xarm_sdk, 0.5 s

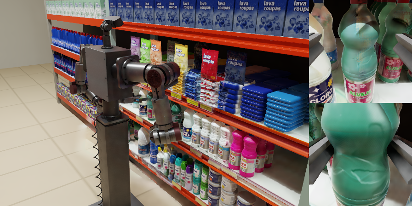R 401 -100 172, 88 46 -10, 46 -89 -1, 63. L 359 236 204, 100 -5 -8, -5 -100 1, 81. Camera -766 -1443 892, 55 76 -34, 81 -59 0
right.set_servo_cartesian([400.7, -100.2, 171.7, -175.2, -84.3, 22.6])
right.set_gripper_position(644)
left.set_servo_cartesian([358.7, 235.6, 203.8, 175.1, -85.2, 1.7])
left.set_gripper_position(834)

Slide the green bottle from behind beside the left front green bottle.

right.set_servo_cartesian([400.8, -101.0, 172.6, -174.8, -84.4, 22.3])
right.set_gripper_position(230)
left.set_servo_cartesian([368.2, 186.5, 187.3, 179.5, -85.0, -5.6])
left.set_gripper_position(845)
